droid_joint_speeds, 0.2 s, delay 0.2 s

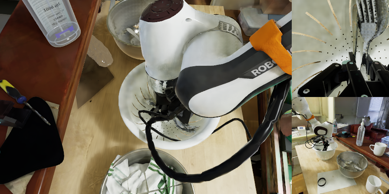R joints 3 9 5 -139 9 139 30, 443 84 50, -18 10 -98, 50 86 0, 21. Camera 465 303 579, 11 -44 -89, -97 -24 0

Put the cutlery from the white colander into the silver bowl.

[0.01, 0.01, 0.00, 0.02, -0.02, -0.04, 0.02, 1.00]
